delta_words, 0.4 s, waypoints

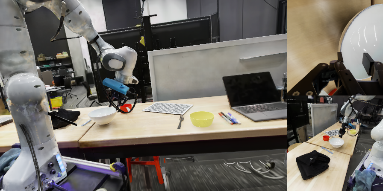R -205 261 929, -42 89 17, -84 -46 28, 40. Camera 367, -3 23 97, 99 12 0

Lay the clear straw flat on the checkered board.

R left 176 up 18 near 3 tipnear 5 ccw 11 tipright 17 close 8
